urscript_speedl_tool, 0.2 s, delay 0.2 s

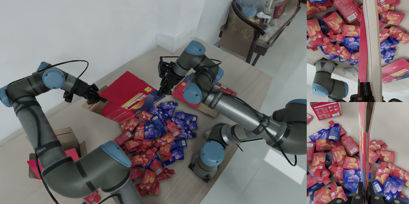R 33 702 618, -49 87 -2, -8 -1 100, 7. L -261 728 595, 68 73 6, -10 1 100, 3. Camera 1097, 0 78 62, 100 0 0

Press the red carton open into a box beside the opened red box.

speedl(in_tool([0.017, 0.002, 0.056, 0.00, 0.20, 0.01]), a=5) # right
rq_move(255) # right
speedl(in_tool([0.024, 0.003, -0.041, 0.00, 0.18, 0.00]), a=5) # left
rq_move(255) # left
